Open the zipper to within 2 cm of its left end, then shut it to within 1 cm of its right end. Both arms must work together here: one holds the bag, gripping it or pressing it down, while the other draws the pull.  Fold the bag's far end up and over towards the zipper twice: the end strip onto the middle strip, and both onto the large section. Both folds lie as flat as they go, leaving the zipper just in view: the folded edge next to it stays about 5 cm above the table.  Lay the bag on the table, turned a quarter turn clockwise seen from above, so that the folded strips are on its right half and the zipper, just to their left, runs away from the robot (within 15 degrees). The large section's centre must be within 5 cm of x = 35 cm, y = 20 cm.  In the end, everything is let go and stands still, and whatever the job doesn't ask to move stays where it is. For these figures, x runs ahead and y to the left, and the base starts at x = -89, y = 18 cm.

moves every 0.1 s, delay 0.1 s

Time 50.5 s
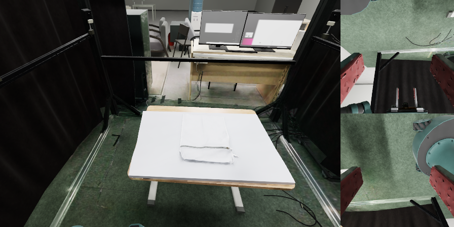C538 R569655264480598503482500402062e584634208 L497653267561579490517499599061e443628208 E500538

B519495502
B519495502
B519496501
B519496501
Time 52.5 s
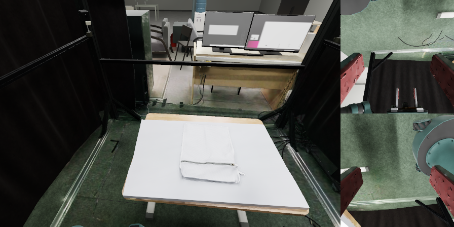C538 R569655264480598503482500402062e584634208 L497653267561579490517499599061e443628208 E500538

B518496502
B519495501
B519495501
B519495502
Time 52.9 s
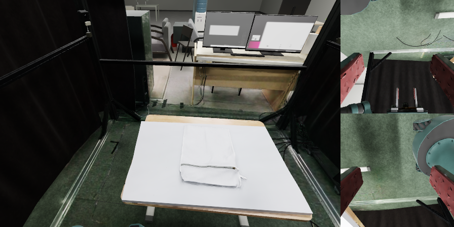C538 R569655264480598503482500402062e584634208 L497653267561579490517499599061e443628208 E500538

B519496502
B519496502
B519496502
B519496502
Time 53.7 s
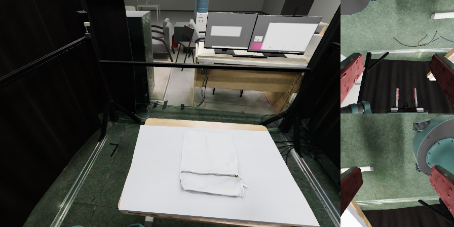C538 R569655264480598503482500402062e584634208 L497653267561579490517499599061e443628208 E500538

B519496502
B519496502
B519496502
B518495502
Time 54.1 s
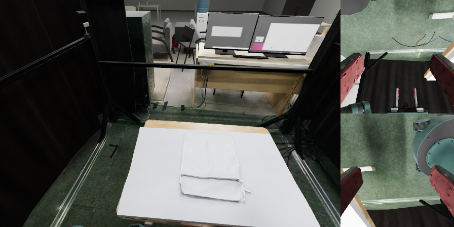C538 R569655264480598503482500402062e584634208 L497653267561579490517499599061e443628208 E500538

B518495502
B518495502
B519496502
B519496502
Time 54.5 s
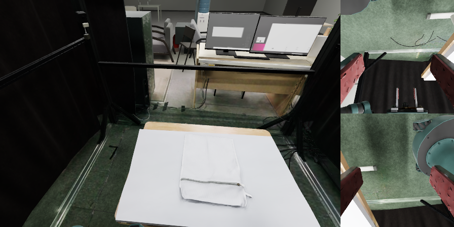C538 R569655264480598503482500402062e584634208 L497653267561579490517499599061e443628208 E500538

B519496502
B519496502
B519495501
B519495501
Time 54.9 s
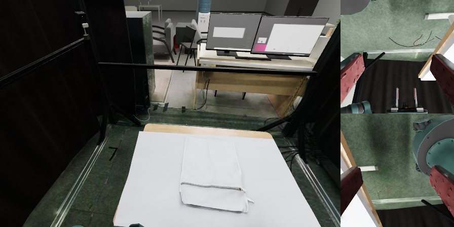C538 R569655264480598503482500402062e584634208 L497653267561579490517499599061e443628208 E500538

B519495502
B519496502
B519496502
B519496502
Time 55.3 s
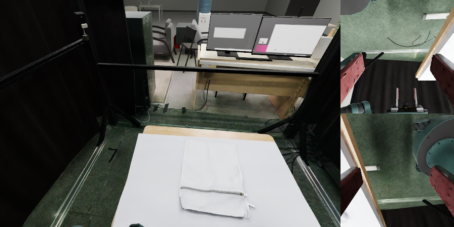C538 R569655264480598503482500402062e584634208 L497653267561579490517499599061e443628208 E500538

B518496502
B518495501
B518495502
B519495502
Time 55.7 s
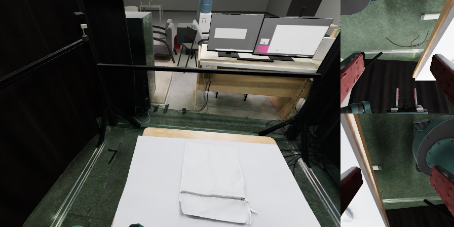C538 R569655264480598503482500402062e584634208 L497653267561579490517499599061e443628209 E500538

B519496502
B519496502
B519496502
B519496502
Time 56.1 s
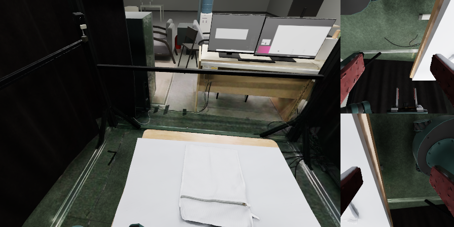C538 R569655264480598503482500402062e584634208 L497653267561579490517499599061e443628208 E500538

B519495501
B519495502
B518495502
B518496502
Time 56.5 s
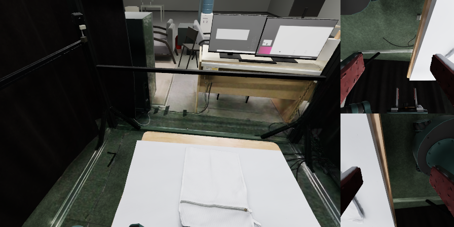C538 R569655264480598503482500402062e584634208 L497653267561579490517499599061e443628208 E500538

B518496502
B519496501
B519496502
B519495502
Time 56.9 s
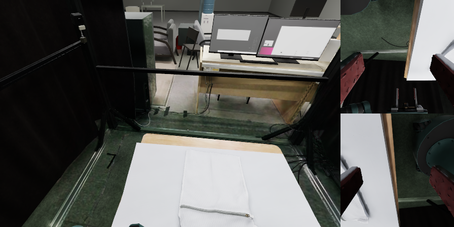C538 R569655264480598503482500402062e584634208 L497653267561579490517499599061e443628208 E500538

B519495502
B519495502
B519496502
B519496501
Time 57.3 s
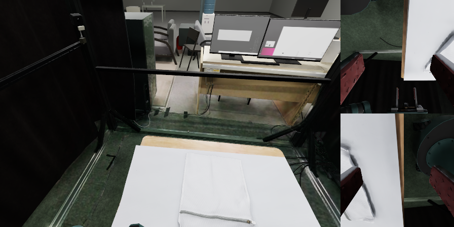C538 R569655264480598503482500402062e584634208 L497653267561579490517499599061e443628208 E500538

B519496502
B518495502
B518495502
B518495502
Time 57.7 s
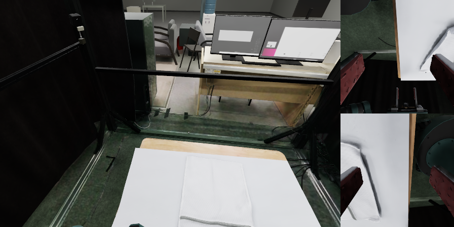C538 R569655264480598503482500402062e584634208 L497653267561579490517499599061e443628208 E500538

B519496502
B519496502
B519496501
B519496501
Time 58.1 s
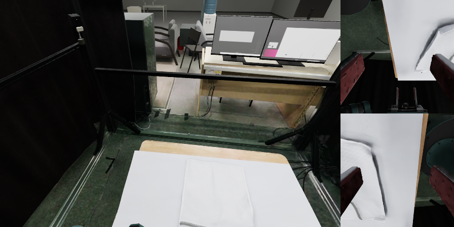C538 R569655264480598503482500402062e584634208 L497653267561579490517499599061e443628208 E500538

B519495502
B519495502
B519495502
B519496502
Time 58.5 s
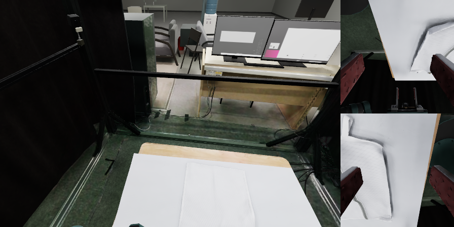C538 R569655264480598503482500402062e584634208 L497653267561579490517499599061e443628208 E500538

B519496502
B518496502
B518495502
B518495502
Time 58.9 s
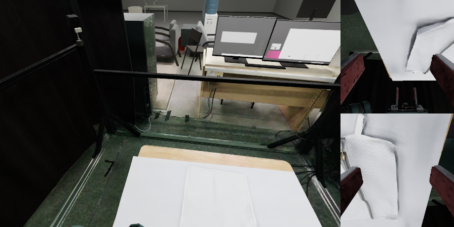C538 R569655264480598503482500402062e584634208 L497653267561579490517499599061e443628208 E500538

B519495502
B519496501
B519496502
B519496502
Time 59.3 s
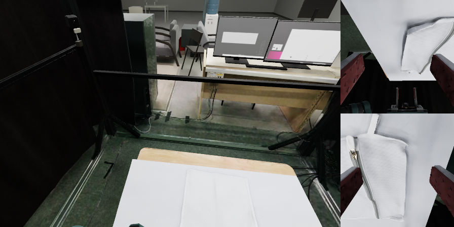C538 R569655264480598503482500402062e584634208 L497653267561579490517499599061e443628208 E500538

B519496502
B519495502
B519495502
B518495502
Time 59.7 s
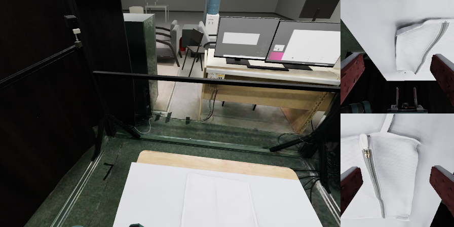C538 R569655264480598503482500402062e584634208 L497653267561579490517499599061e443628208 E500538

B518495501
B518496501
B514497501
B509498501
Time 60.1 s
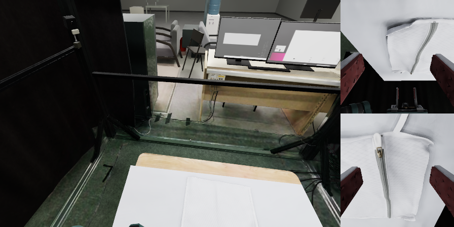C538 R569655264480598503482500402062e584634207 L497653267561579490517499599061e443628208 E500538

hold
hold
hold
E457638
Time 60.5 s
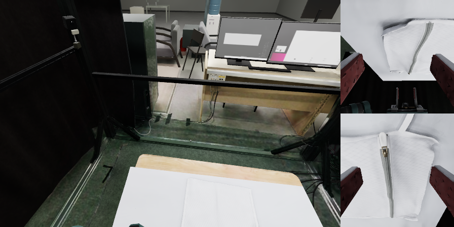C538 R569655264480598503482500402062e584634208 L497653267561579490517499599061e443628208 E498545

E457638
E482597
E499530
hold
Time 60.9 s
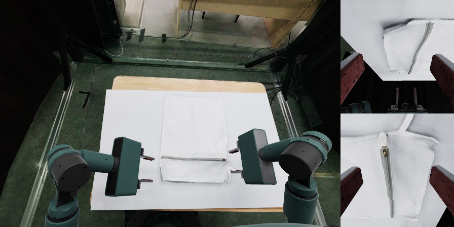C566 R565648273480598500496500400062e587627219 L492646266562579499503499600061e447621200 E491566

hold
R500503502500499500493 L509506501500500499490
R500505504500499499493 L518512502500500498490
R501507505500499498487 L524519503500499496482
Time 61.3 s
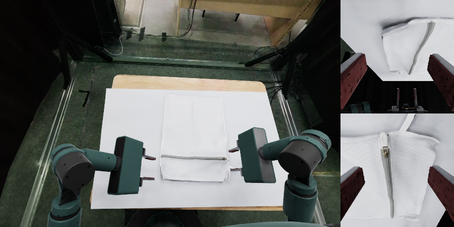C566 R565650274481598500496500400054e588627219 L497650266563578499503499600049e447620199 E491566

R501509506500499498489 L528523503500498495485
R501510507500499498486 L524523502499499496487
R501510507499499497489 L520522501499500496491
R501509505499499497489 L513520501500500496500
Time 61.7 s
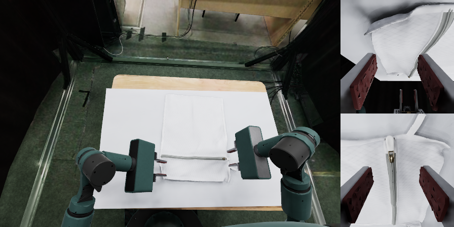C566 R565653276484599499498499400039e589627220 L506658267567574499502499600034e448620196 E491566

R501509504500499497492 L508518500500499497500
R500509502500500497493 L505515500
R499509500500500497495 L503514500500500498500
R499509500500500498495 L502511500
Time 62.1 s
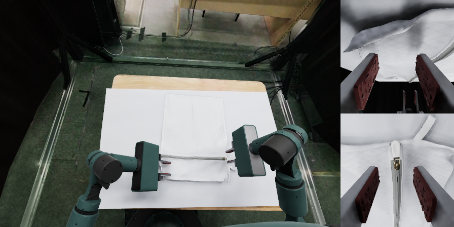C566 R565657277488599499499499400029e590628220 L509665267570571499502499600033e447620195 E491566

R499508500500500498500 L500509500
R499506500500500498500 L500506500
R499505500500500498500 L500504500
R500503499
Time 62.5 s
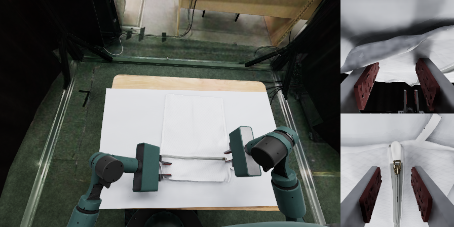C566 R565660277491600499499499400027e590627219 L509667267571570499502499600033e446620195 E491566

hold
hold
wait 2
R500502500
R501505501 L500502500
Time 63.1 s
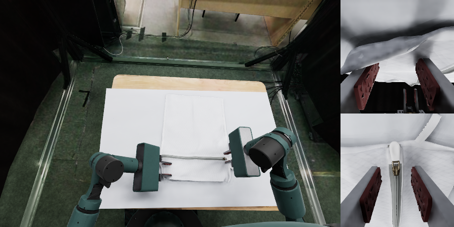C566 R565660277491600499499499400027e591627218 L509667267571570499502499600033e446620195 E491566

R501507500500500500494
R501508499500500500494
R501507499500500500495
R501506500
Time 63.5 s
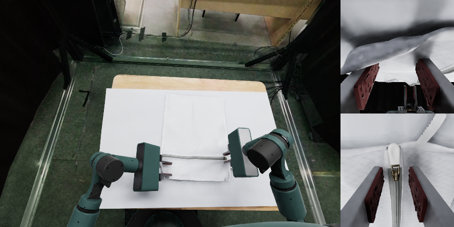C566 R565663277491600500498499400021e592627217 L510667267571570499502499600033e446620195 E491566

R501503500500500500480
R501501500500499500481
R500500500500500500492
R500500500500500500493
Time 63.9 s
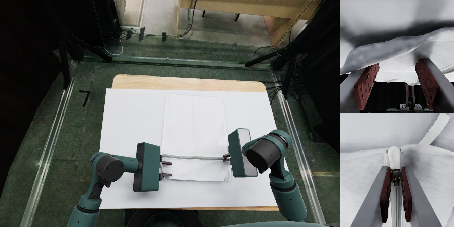C566 R565664277491600500499500400009e592627216 L510667267571570499502499600033e446620195 E491566

R500500500500500500493
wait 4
R493500500
R485501500
R477501500
R472501500
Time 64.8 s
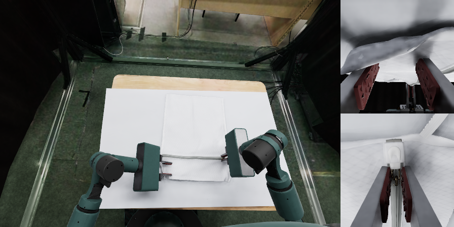C566 R560664277491600500499500400009e589627217 L510667267571570499502499600033e446620195 E491566

R466501500
R462502500
R459502500
R457501500
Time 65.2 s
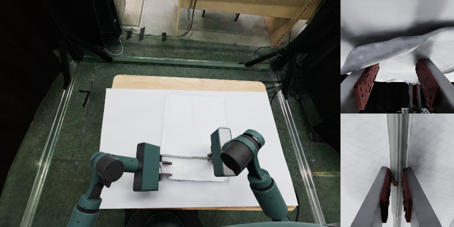C566 R545665278491600501499501400009e580625219 L510667267571570499502499600033e446620195 E491566

R455501500
R454502500
R455502500
R457502500
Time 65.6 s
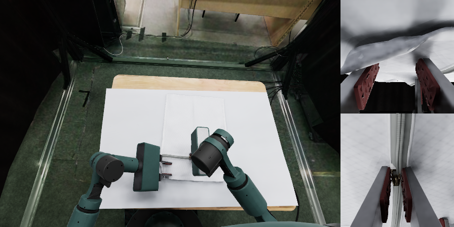C566 R524666279491600501498501400009e568622222 L510667267571570499502499600033e446620195 E491566

R460502499
R462502499
R467501499
R472501498
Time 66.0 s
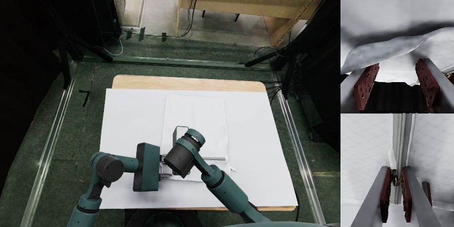C566 R509666280491600502498501400008e560618225 L510667267571570499502499600033e446620195 E491566

R479501498
R484501498
R492501498
R497500498
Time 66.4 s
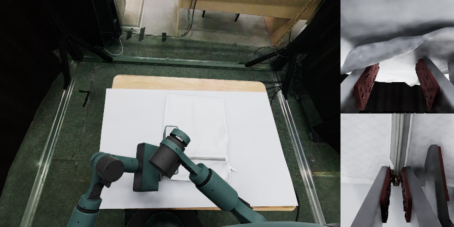C566 R504666280491600502498501400008e557616226 L510667267571570499502499600033e446620195 E491566

R499501498e496498497
R500501498
R500500497
R500500498
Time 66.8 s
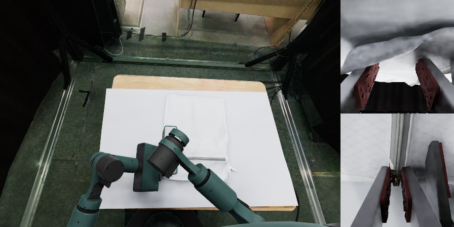C566 R504666280491600502498501400008e556616225 L510667267571570499502499600033e446620195 E491566

R500501498
R499501498
R507500498
R515500498
R523500497
R528500497
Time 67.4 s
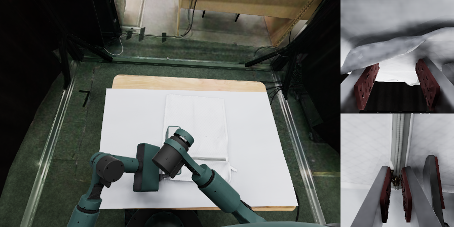C566 R509666279491600501498501400008e559618224 L510667267571570499502500600033e446620195 E491566

R534500497
R538499498
R542499498 L498501501
R545499498
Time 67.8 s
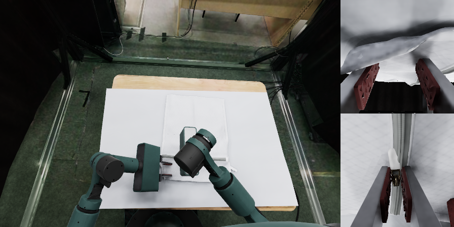C566 R525665279491600501498500400008e567621220 L510667267572570499502499600033e446620195 E491566

R546499498
R546499498
R545499499e518505491
R544499499e517504491
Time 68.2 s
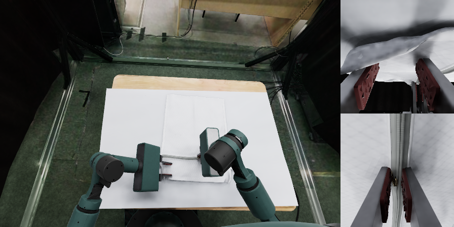C566 R546665278490600500499500400008e578625217 L510667267572570499502499600033e446620195 E491566

R541499499
R539499499
R534500499
R530500499
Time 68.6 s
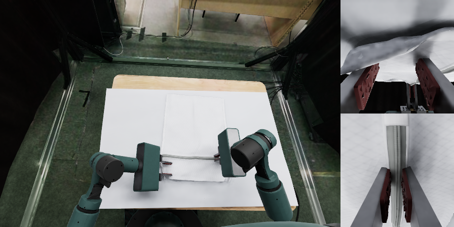C566 R559664277490600500499500400008e584626215 L510667268572570500501499600033e446620195 E491566

R522499500
R516499500
R508500500
R502501500
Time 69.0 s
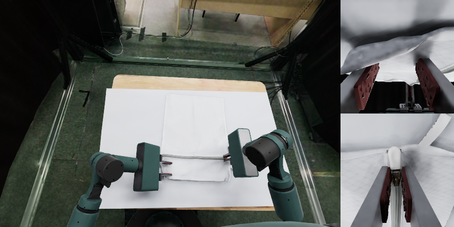C566 R566664277490600500499500400008e588627214 L510667268572570500501499600033e446620195 E491566

hold
hold
R501500500500500499514
R501500500500500499511
hold
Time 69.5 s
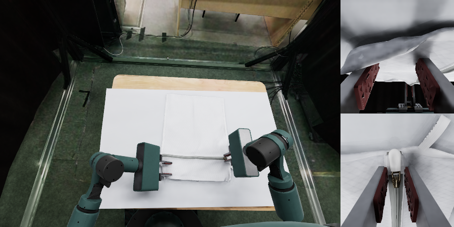C566 R566664277491600500499500400020e588627214 L510667268572570500501499600033e446620195 E491566

hold
hold
hold
R499493502500500500512
R499486503500500500512
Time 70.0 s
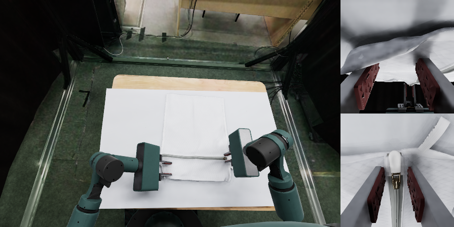C566 R567663277492600499499499400027e587627216 L510667268572570500501499600033e446620195 E491566

R498483507500500501513
R497483510500500500509
R493491520500500500507 L499501498
R489498530500500501500 L499501496
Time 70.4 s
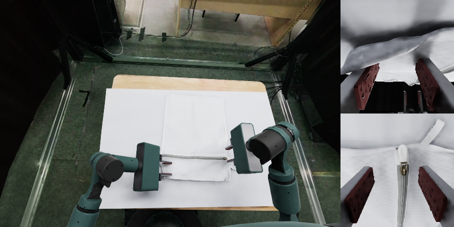C566 R565657282492600499499499400042e584627225 L509667268571570500501499600033e446620195 E491566

R483501546499500502500 L499501494
R479502558499500503500 L500501493
R476502567499500504505 L500501491
R475502571498500504505 L499501490
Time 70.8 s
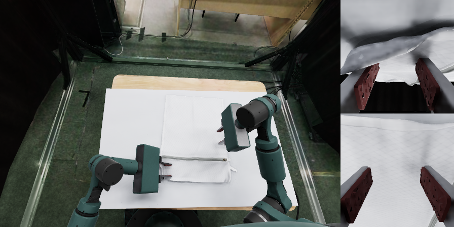C566 R557659305488599497499497400047e580624245 L509667265571570500501498600033e446620192 E491566

R477502569498500503500 L499501490
R478503566498500503500e489474557 L499501491
R484504551498500502500e492476545 L499501492
R488504539498500502500 L499502492
